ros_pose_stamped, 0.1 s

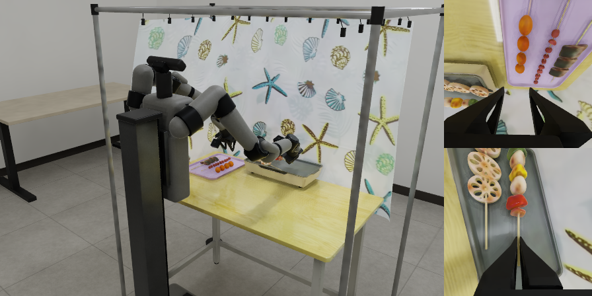R 631 -174 103, 44 45 -78, 90 -22 38, 3. L 546 137 121, 31 0 -95, -3 100 -1, 46. Camera -1026 -1118 858, 72 60 -34, 64 -77 0
right_pose: {position: {x: 0.6314, y: -0.1743, z: 0.1034}, orientation: {x: -0.704, y: -0.626, z: -0.334, w: 0.026}}
right_gripper: {position: 0.0035}
left_pose: {position: {x: 0.5462, y: 0.1370, z: 0.1211}, orientation: {x: -0.015, y: 0.988, z: -0.003, w: 0.156}}
left_gripper: {position: 0.0456}

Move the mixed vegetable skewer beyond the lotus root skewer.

right_pose: {position: {x: 0.6352, y: -0.1730, z: 0.0989}, orientation: {x: -0.695, y: -0.634, z: -0.339, w: 0.030}}
right_gripper: {position: 0.0000}
left_pose: {position: {x: 0.5464, y: 0.1370, z: 0.1209}, orientation: {x: -0.016, y: 0.988, z: -0.003, w: 0.156}}
left_gripper: {position: 0.0457}
